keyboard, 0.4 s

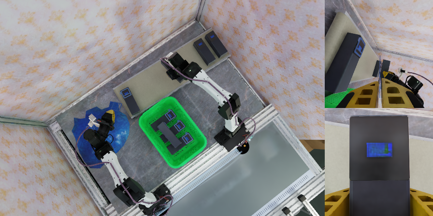R 69 1254 383, -26 91 33, 74 -2 67, 55. L -271 1230 136, 30 26 92, -5 -96 29, 1. Camera 1424, 0 99 13, 100 0 0

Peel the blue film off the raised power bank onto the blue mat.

R> d31 f5 w25 e3 x42 L> a29 f19 s33 k4 q7 j1 x1
